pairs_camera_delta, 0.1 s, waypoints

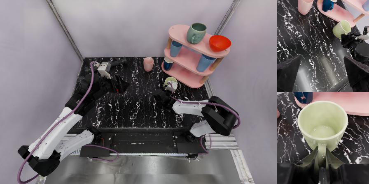R 213 -17 866, 41 -65 64, 90 40 -17, 12. L -93 -52 663, 56 -52 64, 80 16 -58, 87. Camera 855, -2 -51 -86

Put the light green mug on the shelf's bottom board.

R: position x=+57 y=+15 z=-9 rotation rx=-2.9 ry=+3.9 rz=+0.3 grip=-12 | L: position x=+0 y=+0 z=+0
